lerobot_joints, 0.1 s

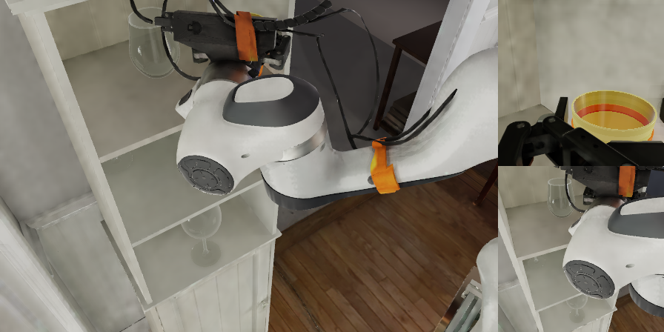R joints 55 -11 -24 -116 -95 92 -72, 596 21 597, 56 -83 -2, -83 -56 0, 88. Camera 146 513 981, 45 -50 -74, -74 -67 0
{"j1.pos": 54.6, "j2.pos": -11.0, "j3.pos": -23.9, "j4.pos": -116.4, "j5.pos": -94.9, "j6.pos": 91.6, "j7.pos": -71.7, "grip.pos": 100}

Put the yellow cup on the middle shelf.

{"j1.pos": 54.5, "j2.pos": -11.5, "j3.pos": -24.0, "j4.pos": -116.9, "j5.pos": -96.6, "j6.pos": 93.1, "j7.pos": -71.8, "grip.pos": 100}
